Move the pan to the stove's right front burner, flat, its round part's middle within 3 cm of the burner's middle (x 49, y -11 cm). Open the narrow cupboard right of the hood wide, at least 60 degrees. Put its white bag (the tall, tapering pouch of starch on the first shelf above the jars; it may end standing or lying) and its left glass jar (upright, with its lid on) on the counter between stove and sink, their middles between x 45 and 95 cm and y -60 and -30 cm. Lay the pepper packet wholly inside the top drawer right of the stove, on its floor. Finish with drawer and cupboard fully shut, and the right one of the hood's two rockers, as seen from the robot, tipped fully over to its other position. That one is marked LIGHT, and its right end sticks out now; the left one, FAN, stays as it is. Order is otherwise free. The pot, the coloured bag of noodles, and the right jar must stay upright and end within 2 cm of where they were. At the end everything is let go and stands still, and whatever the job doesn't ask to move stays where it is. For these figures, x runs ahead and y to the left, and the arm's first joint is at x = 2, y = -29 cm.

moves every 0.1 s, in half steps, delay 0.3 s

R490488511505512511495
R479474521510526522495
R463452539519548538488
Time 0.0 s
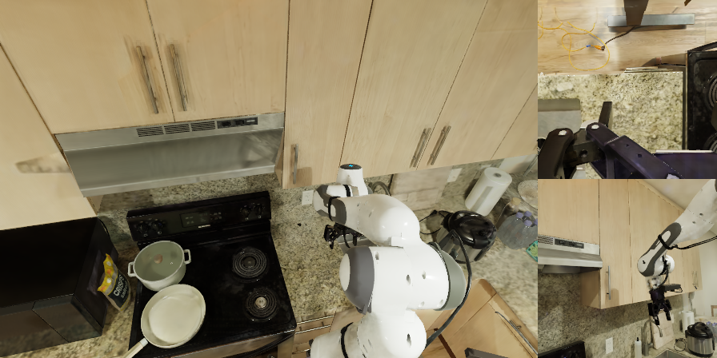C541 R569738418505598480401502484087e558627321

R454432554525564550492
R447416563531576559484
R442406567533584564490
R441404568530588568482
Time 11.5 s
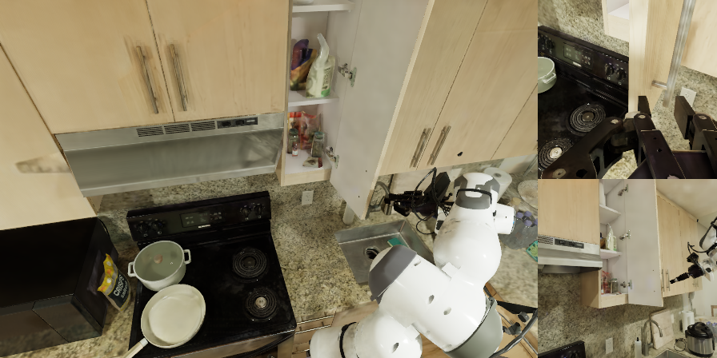C541 R602687435436540566572502569028e566629306

R311464475499554494500
R350474532503548497510
R383480581504542498510
R419480633505532502516
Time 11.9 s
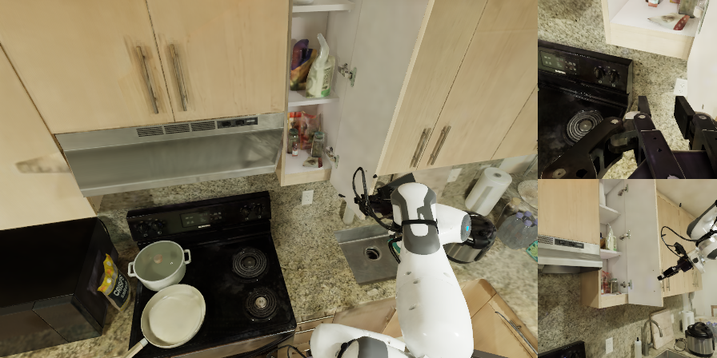C541 R572681430455546577587501550028e550638276

R440482669504524505508
R452480697502518505515
R457480712503514503508
R461480702505512502513
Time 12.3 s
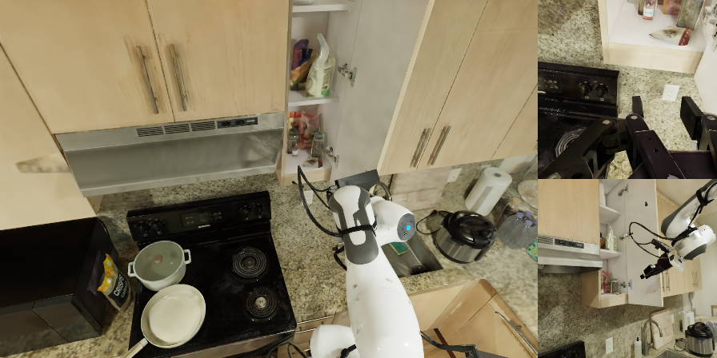C541 R553679439471545584594498533043e544640275

R461478686505512502506
R467476646507510501507
R469472612507508501500
R476470570507506501500
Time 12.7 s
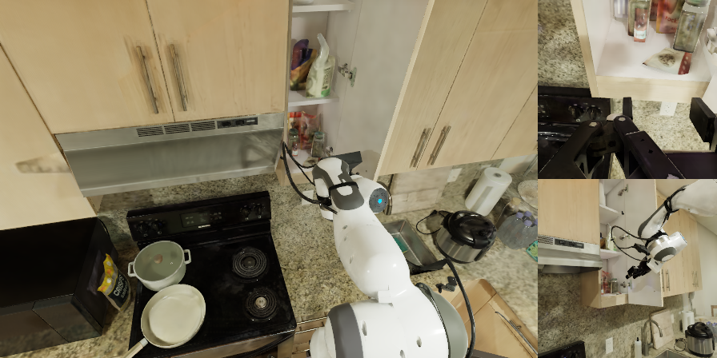C541 R547679464475545586596500527058e548629300

R480466539507506501500
R484466518508506499500
R484466507508504499500
R482468504506504499500
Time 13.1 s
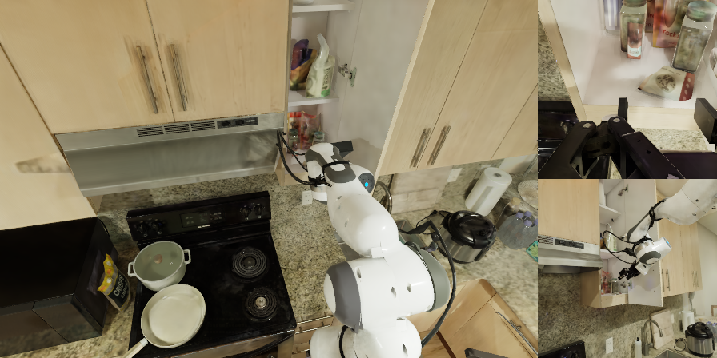C541 R545680480477545586597501525062e550627317

R483472501506504499500
R485476500
R489484500
R497492499
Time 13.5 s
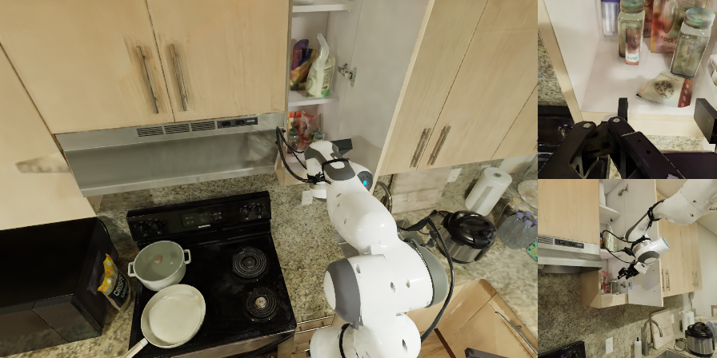C541 R545678481478544587597500524062e550627319

hold
hold
hold
hold
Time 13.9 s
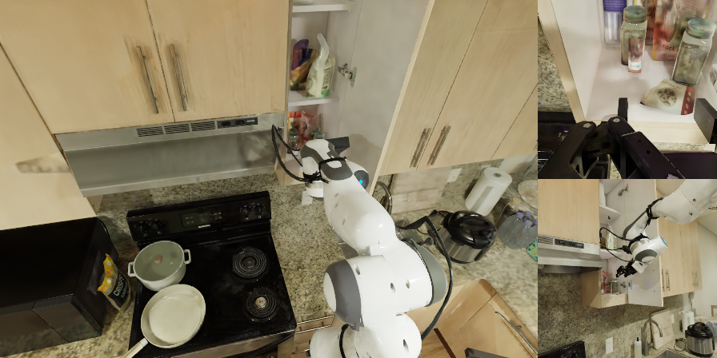C541 R543675481479542588597500523062e550627318

R495500522504498500500
R485500546510498502500
R476500574512496503500
R471504596515496504500
R470506610515496504500
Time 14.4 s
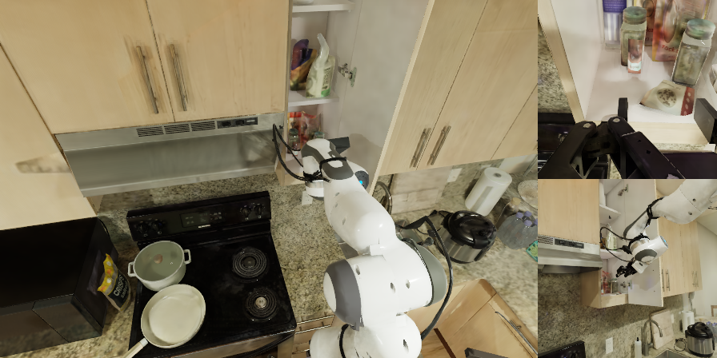C541 R543675482479541589597500523062e550627320

R469508617517496503500
R468504619517494503500
R466502620520494504500
R467498618520494504500
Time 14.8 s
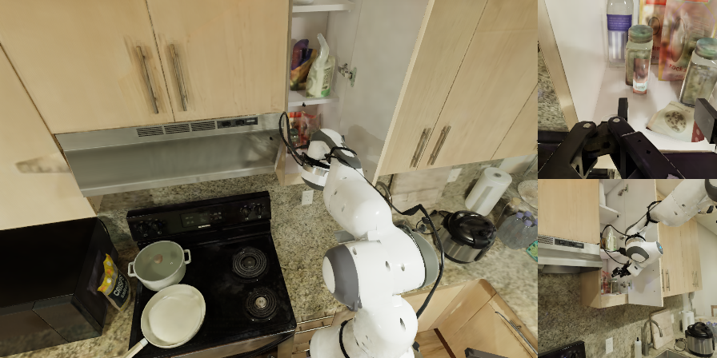C541 R539675491476533591597501525062e551628329

R469498617520494504500
R477496600517496503500
R481498585515496504500
R489496560510496502500
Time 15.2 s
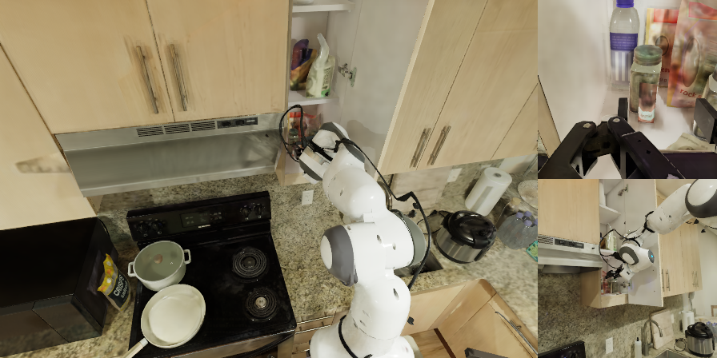C541 R533676506474525593596500527062e552631343

R493496538507498501500
R497494523
R498494514
R499496512
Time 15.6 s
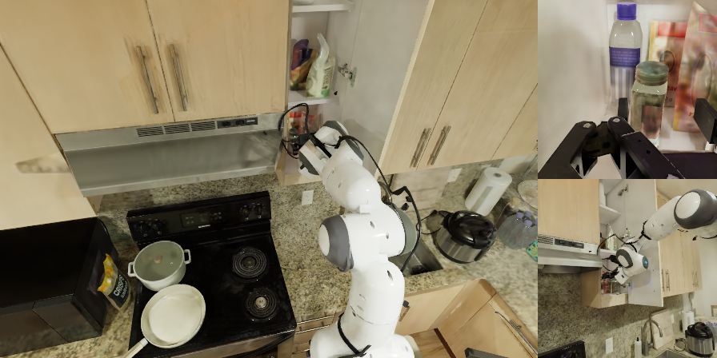C541 R531676516472520594596500529062e553635352

R500498511
R500500509
R501502506
R500502504
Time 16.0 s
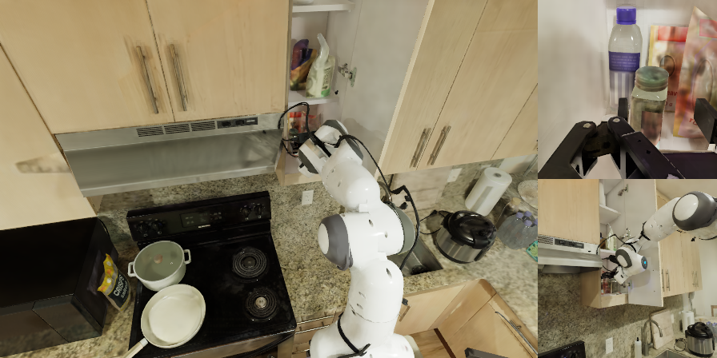C541 R530675517472519594596500529062e552636354

hold
hold
hold
hold
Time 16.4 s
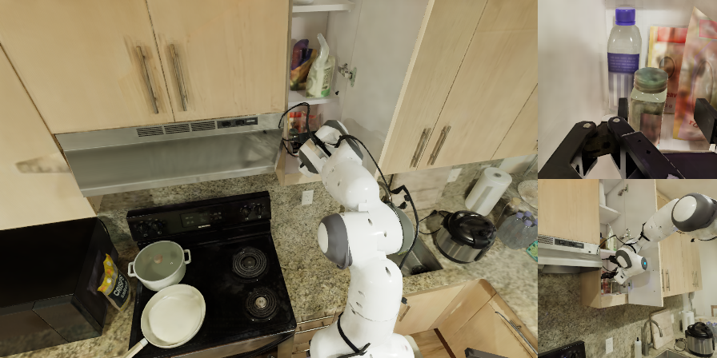C541 R531676518472518594596500529062e553636355

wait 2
R493506518503498501494
R484510538503498503494
R479514555505498502494
R477518567
R481516565503498501500
R488512560
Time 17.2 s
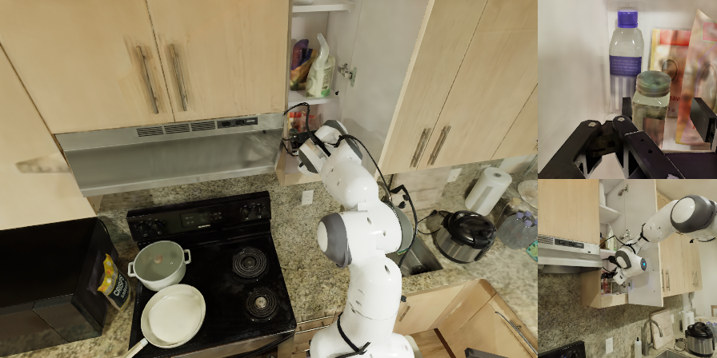C541 R529676520470516594595500530056e552638357

R492508556
R492504552
R492504550
R493504549
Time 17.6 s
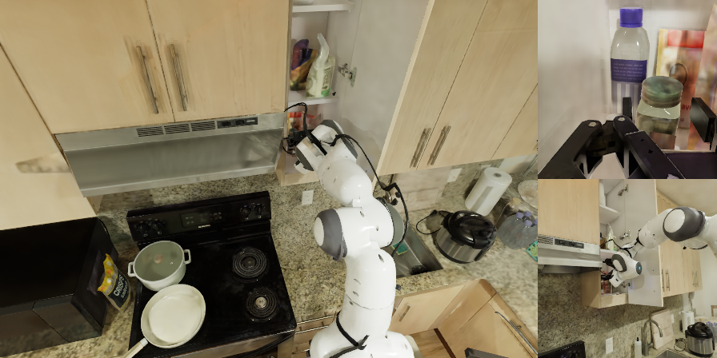C541 R526678528469514594595500531056e552642364

R494506546
R494506546495504504500
R494510544494506507500
R500500500500500500500
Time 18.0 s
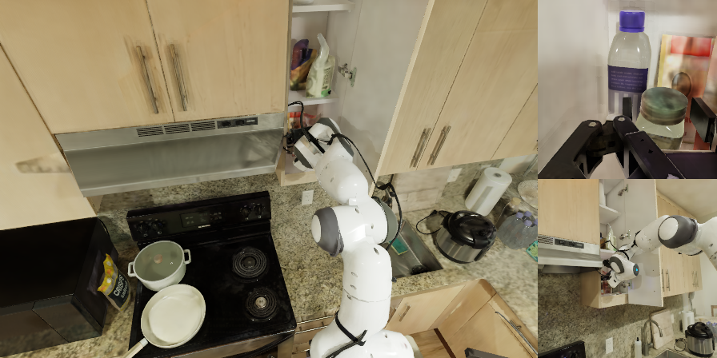C541 R525678534468513594594497533056e551646369

hold
R501500497
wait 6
R501502493496496502460
R503502488492494501460
R502502486492494501460
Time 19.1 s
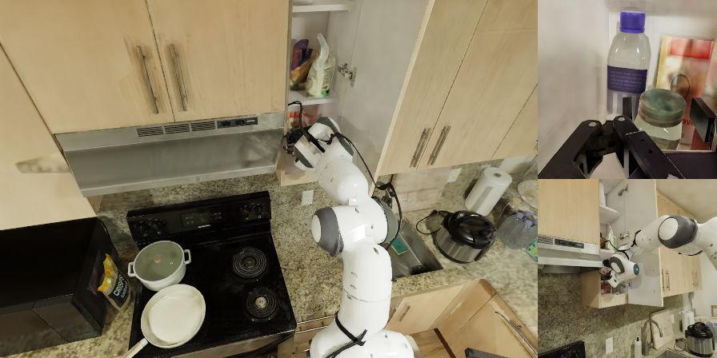C541 R525678534468513594594496533056e551646369

R504504485488490503460
R503506483486488504460
R503506483485488505460
R502508486485490505460
